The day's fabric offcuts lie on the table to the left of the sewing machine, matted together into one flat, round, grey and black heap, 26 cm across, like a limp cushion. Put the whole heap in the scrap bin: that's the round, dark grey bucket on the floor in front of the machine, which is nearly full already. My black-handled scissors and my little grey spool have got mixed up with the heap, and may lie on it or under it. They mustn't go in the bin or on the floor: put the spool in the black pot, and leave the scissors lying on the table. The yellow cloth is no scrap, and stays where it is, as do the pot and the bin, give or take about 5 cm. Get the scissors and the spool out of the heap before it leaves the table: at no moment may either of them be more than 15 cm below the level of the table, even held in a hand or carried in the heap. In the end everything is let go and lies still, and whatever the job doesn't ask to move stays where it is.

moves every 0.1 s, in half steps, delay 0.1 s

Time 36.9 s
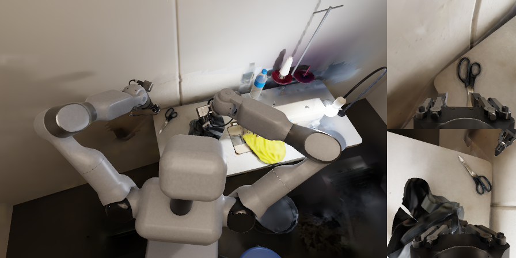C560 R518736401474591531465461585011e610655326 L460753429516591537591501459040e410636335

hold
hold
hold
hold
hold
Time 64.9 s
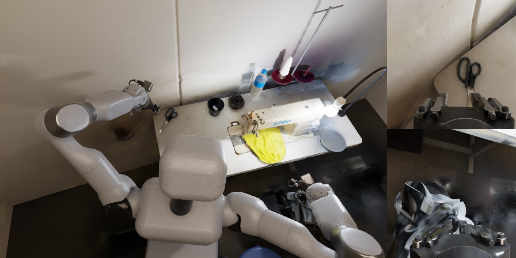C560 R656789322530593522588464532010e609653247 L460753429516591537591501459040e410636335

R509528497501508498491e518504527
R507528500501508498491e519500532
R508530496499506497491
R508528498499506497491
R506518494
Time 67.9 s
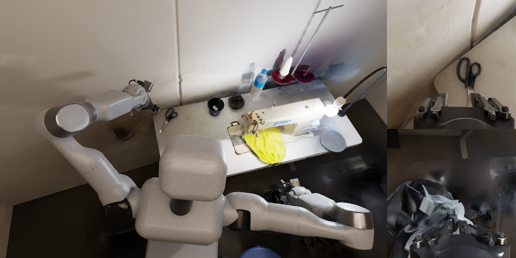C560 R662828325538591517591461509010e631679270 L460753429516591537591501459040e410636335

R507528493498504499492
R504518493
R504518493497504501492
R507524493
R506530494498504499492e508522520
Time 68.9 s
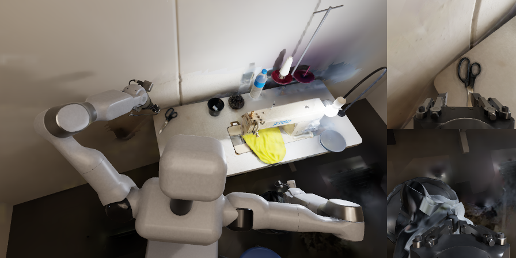C560 R663842326538591514592461504010e635691276 L460753429516591537591501459040e410636335

R507518493
R506520492498502499492
R506524494
R503530495498504499492
R507530493
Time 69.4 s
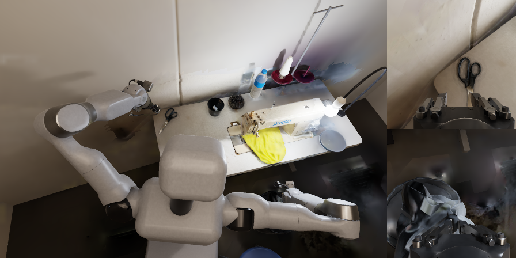C560 R664848327538591514592461502010e635697278 L460753429516591537591501459040e410636335

R506530492
R506530492498504499492
R507528493
R506528494
R508518491
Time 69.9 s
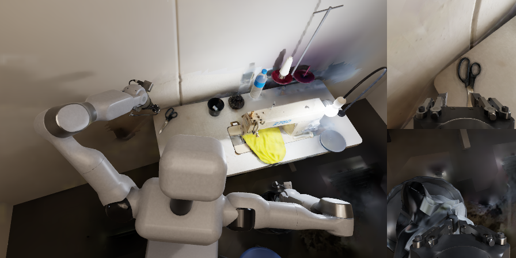C560 R664856327539591512592461499010e636703280 L460753429516591537591501459040e410636335

R506518492
R506524492
R503532492
R506530492
R506530492
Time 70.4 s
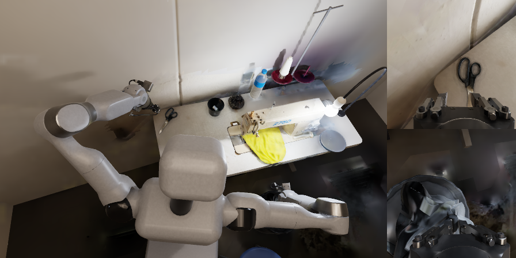C560 R665862327539591512592461499010e636709282 L460753429516591537591501459040e410636335

R503530492
R504530491
R506530492
R506518492
R504518491
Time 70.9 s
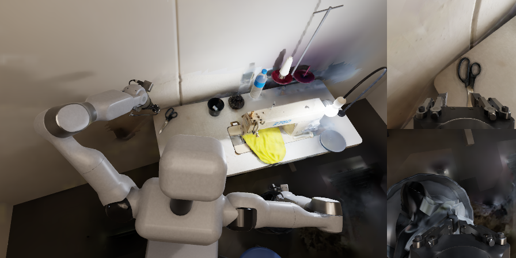C560 R665869327539591512592461499010e635716284 L460753429516591537591501459040e410636335

R503524492
R501532491
R504530491e494530494
R507528490e493530493
R506528492
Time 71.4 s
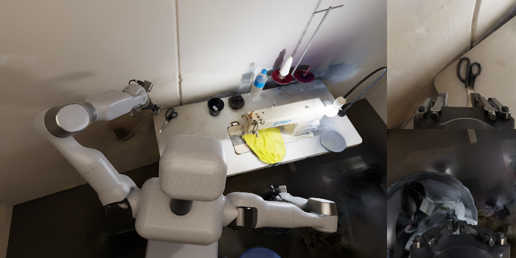C560 R665876327539591512592461499010e634722284 L460753429516591537591501459040e410636335

R504528493
R505528496
R506518494
R503518492
R502524489
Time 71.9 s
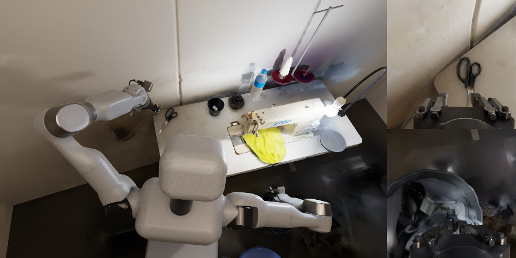C560 R665882327539591512592461499010e633728285 L460753429516591537591501459040e410636335

R498530489
R498532484
R498532484498500499492
R499530487
R498530489
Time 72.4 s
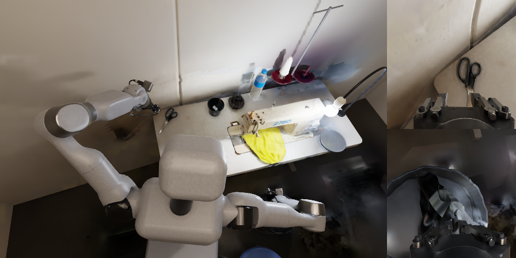C560 R664889326540591512592460499010e630734286 L460753429516591537591501459040e410636335

R499528487
R499520487
R499518487498500499492
R497522486
R494526484
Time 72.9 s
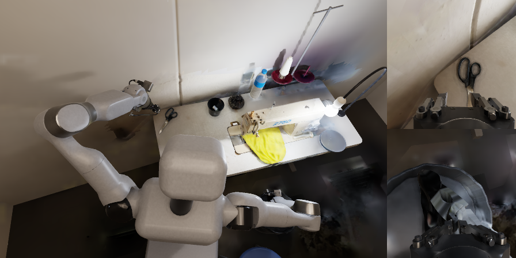C560 R664894326541591513591459498010e628740287 L460753429516591537591501459040e410636335

R496522485498500499492e489522491
R497518486e491520489
R495518487
R493518488
R493516493
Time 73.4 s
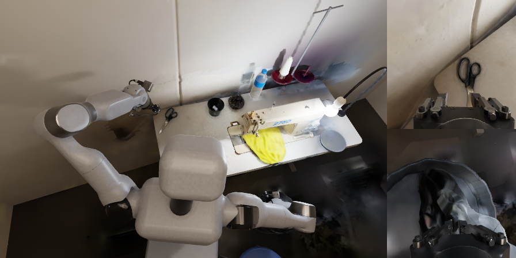C560 R664898324542590512591458498010e626744286 L460753429516591537591501459040e410636335

R491516492
R491514492
R494512491
R493512493500498500492
R493514493
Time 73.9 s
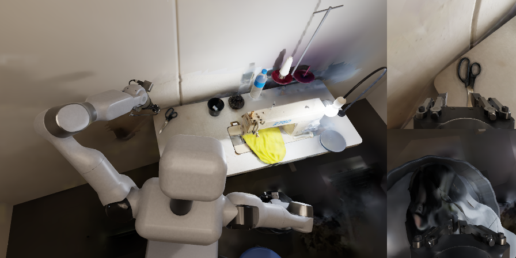C560 R664901324542590512591458498010e624747286 L460753429516591537591501459040e410636335

R491514492
R492512494
R492514494
R491514496
R491514496
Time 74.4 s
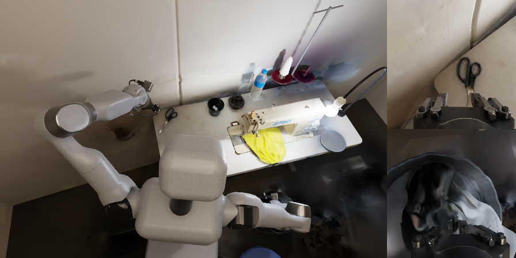C560 R664903323543590513590457498010e623749287 L460753429516591537591501459040e410636335

R488512497
R488510497
R488506499
R488506499
R488506499
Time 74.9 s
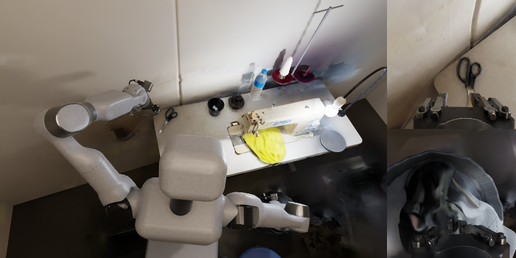C560 R664904323543590512590457498010e622750287 L460753429516591537591501459040e410636335

R488506499
R490504501
R493502500
R496502499
R497502501
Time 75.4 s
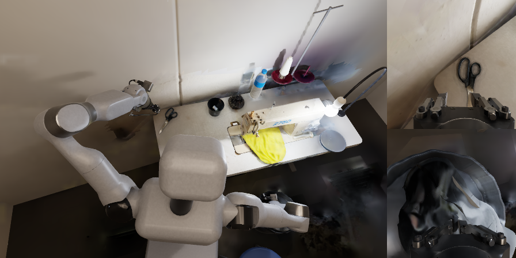C560 R663905322542590512591458499010e622750287 L460753429516591537591501459040e410636335

hold
hold
hold
hold
hold
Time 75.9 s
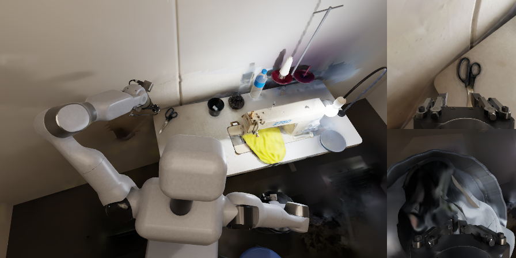C560 R662905322542590513591458499010e622750287 L460753429516591537591501459040e410636335

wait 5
R492498504
R486498507
R480498508
R482498509
R486498510
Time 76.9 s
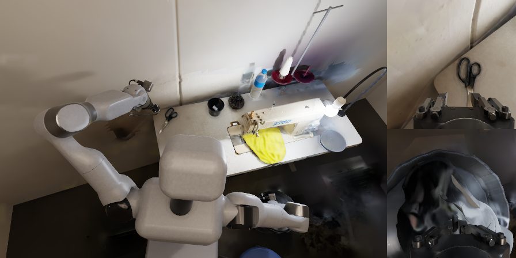C560 R660905323542590512591458499010e622750287 L460753429516591537591501459040e410636335

R489496509
R490496508
R490498508
R492498509
R489498509
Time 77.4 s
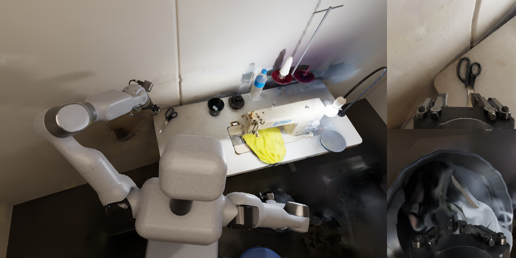C560 R658905324542590512591458499010e622750287 L460753429516591537591501459040e410636335

R488498511
R486498510
R486498510
R486498510
R487498508
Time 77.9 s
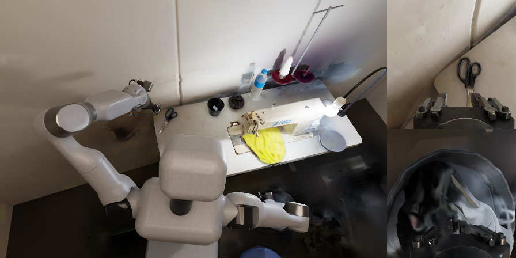C560 R656905325542590512591458499010e622750287 L460753429516591537591501459040e410636335

R487498508
R487498508
R490498508
R492498504
R495500504
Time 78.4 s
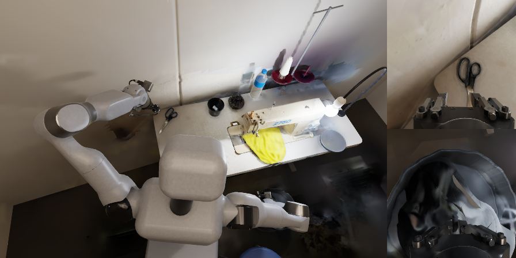C560 R654905326542590513591458499010e622750287 L460753429516591537591501459040e410636335

R498500503
R498500503
R498500503
R498500503
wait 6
R498500499501500498536
R498500499501500498536
R499500497500500500529
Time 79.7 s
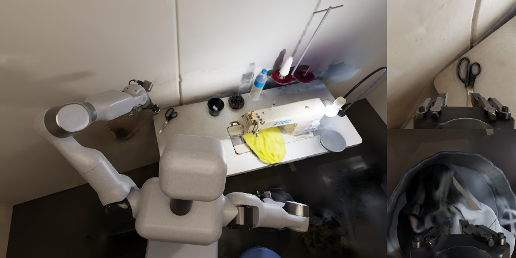C560 R653904327542590513591458499025e622750287 L460753429516591537591501459040e410636335

R507498493498500499510
R513496492
R510498492
R507498493
R506500494
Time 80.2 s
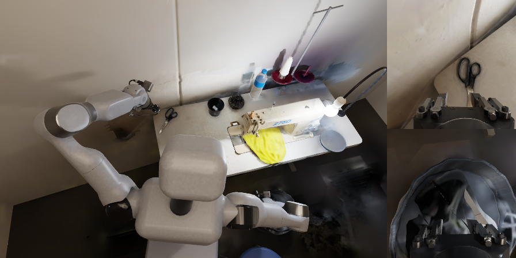C560 R652905327541590513591458499044e622750287 L460753429516591537591501459040e410636335

R502488497
R499476497
R496470499
R492472502
R489472502
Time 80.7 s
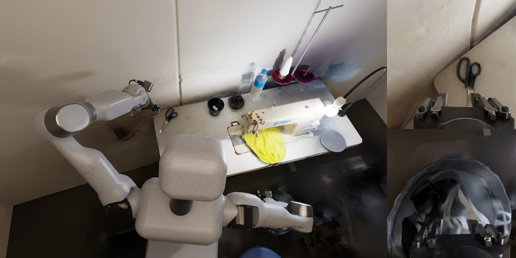C560 R654900326543590513590457499044e625746286 L460753429516591537591501459040e410636335

R493472500
R493472500499500502500
R492472502
R492472504
R493472503501500503500
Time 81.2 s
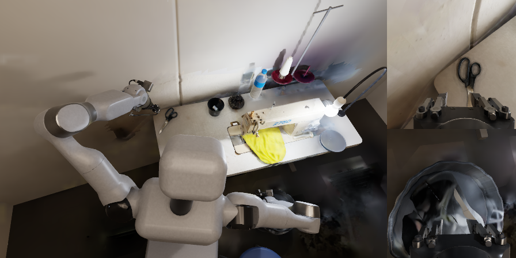C560 R653892326542590512590457499044e628739285 L460753429516591537591501459040e410636335

R494472501
R493472500
R490472501
R493470500501498503500
R494470501
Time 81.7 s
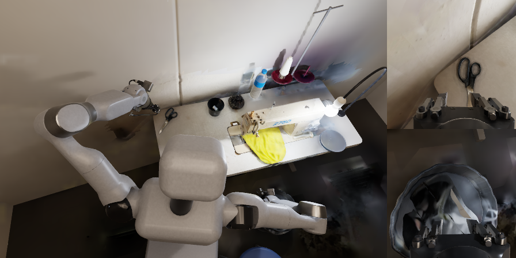C560 R653885326542590512591458499044e631733284 L460753429516591537591501459040e410636335

R494474501e507478486
R493474500e506478487
R494472498499500502500
R497470498
R494470501
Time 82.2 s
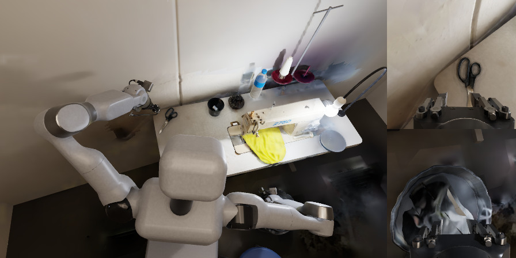C560 R653879325541590512591459500044e633726282 L460753429516591537591501459040e410636335

R496470499
R494472498
R494472498501500503500
R494472501
R496472499
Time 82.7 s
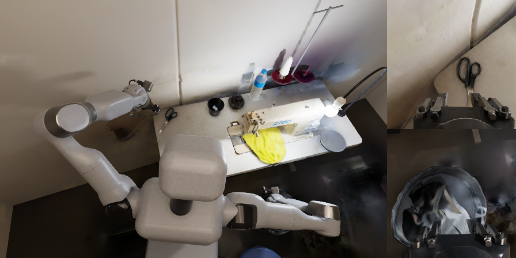C560 R653870324540591512591459500044e635718281 L460753429516591537591501459040e410636335

R493472500
R496472499499498502500
R494470501
R494470501
R493472500
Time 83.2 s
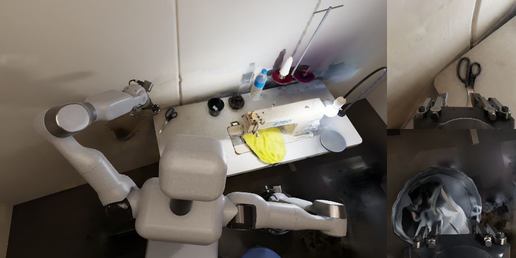C560 R653863323540591512592460501044e636711280 L460753429516591537591501459040e410636335

R496472499
R496472499501500503500
R496472499
R496472499
R493472500
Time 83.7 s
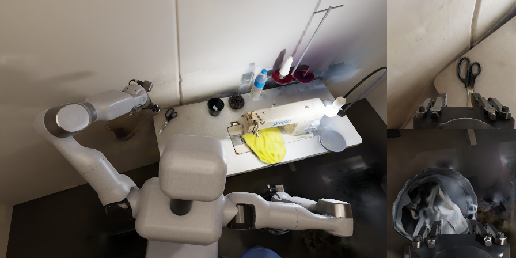C560 R653857322539591512592460501044e636704280 L460753429516591537591501459040e410636335

R493472500
R493472500501498503500
R493472500
R496470499
R492474497
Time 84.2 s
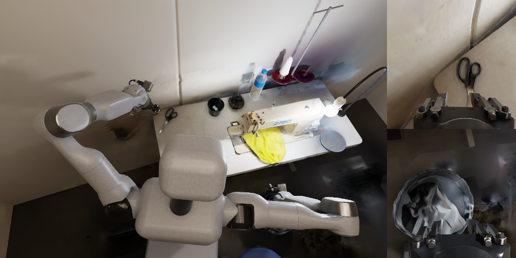C560 R653848322539591512592461502044e636695280 L460753429516591537591501459040e410636335

R493486500
R493496500
R493502500
R496502499
R496502499
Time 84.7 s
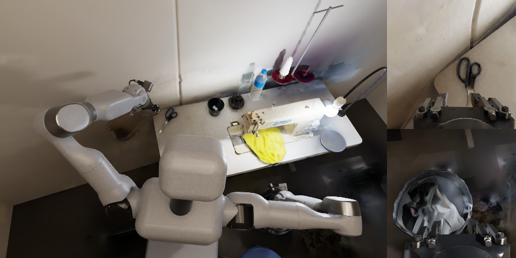C560 R653846321539591512592461502044e635692279 L460753429516591537591501459040e410636335

R496500499
hold
hold
hold
hold
hold
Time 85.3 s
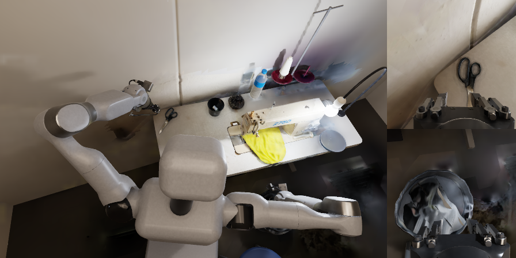C560 R652846321538592512592461502044e635692279 L460753429516591537591501459040e410636335

hold
hold
hold
hold
hold
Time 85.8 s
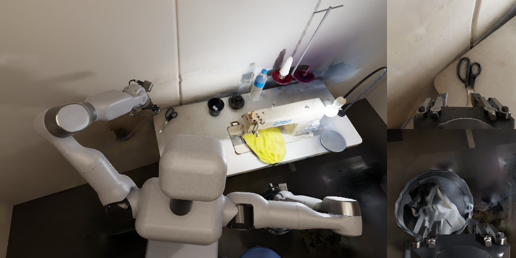C560 R652846321538592512592461502044e635692279 L460753429516591537591501459040e410636335

hold
hold
hold
hold
hold
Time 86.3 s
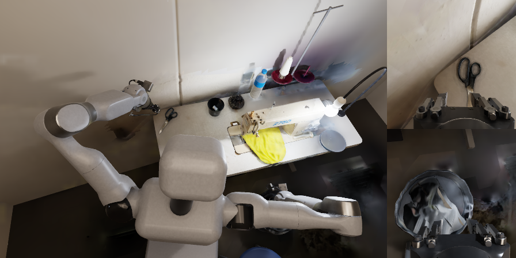C560 R652846321538592512592461502044e635692279 L460753429516591537591501459040e410636335

done
